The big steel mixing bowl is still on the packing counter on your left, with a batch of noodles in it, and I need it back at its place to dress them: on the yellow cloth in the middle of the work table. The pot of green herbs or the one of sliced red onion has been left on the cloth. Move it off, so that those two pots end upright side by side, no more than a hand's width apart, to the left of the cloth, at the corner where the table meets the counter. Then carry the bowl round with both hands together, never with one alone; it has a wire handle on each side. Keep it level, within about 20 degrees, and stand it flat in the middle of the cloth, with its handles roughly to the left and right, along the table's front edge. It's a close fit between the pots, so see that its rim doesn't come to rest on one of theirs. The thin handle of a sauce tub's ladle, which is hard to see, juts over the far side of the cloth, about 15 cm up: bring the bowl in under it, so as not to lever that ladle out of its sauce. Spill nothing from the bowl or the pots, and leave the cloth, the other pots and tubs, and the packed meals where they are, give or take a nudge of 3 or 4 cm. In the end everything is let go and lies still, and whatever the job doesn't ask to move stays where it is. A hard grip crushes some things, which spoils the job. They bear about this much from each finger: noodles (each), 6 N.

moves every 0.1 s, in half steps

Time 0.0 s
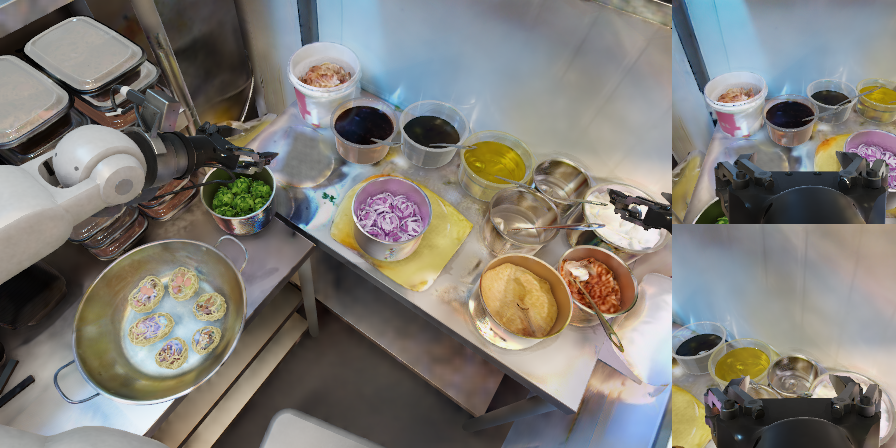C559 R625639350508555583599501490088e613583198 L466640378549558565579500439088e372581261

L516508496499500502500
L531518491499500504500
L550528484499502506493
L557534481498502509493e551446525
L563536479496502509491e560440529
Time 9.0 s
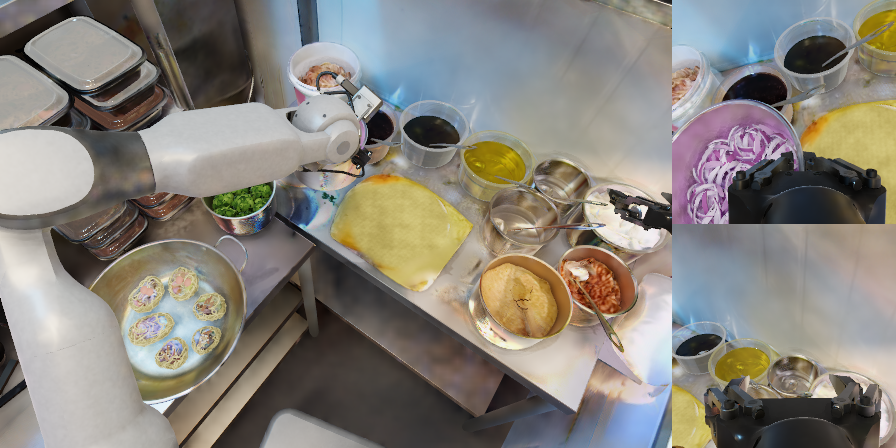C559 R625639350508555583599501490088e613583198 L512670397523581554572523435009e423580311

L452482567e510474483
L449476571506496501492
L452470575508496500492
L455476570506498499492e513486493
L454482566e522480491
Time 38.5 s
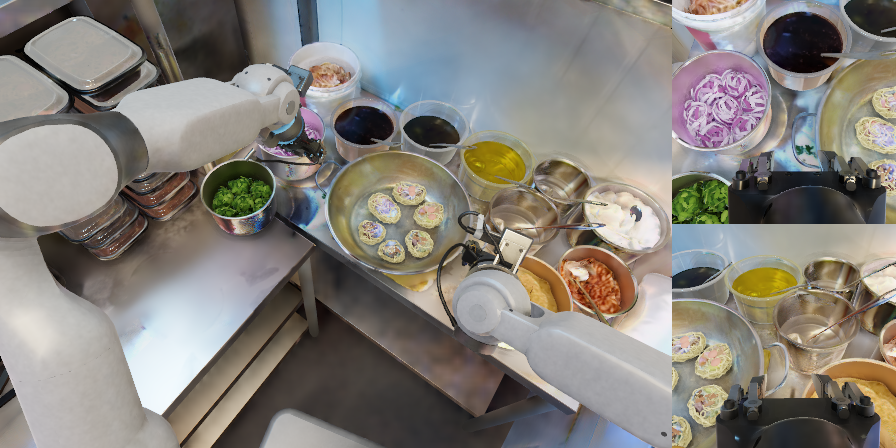C559 R577680345534569564589500454050e613599238 L487676398518591536589500454049e431567301

hold
hold
hold
hold
hold
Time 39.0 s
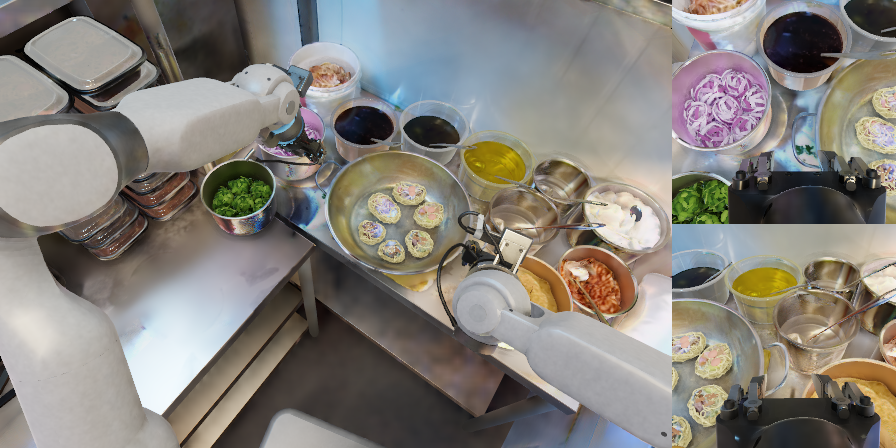C559 R577680345534569564589500454050e613599238 L487676398518591536589500454049e431567301

done
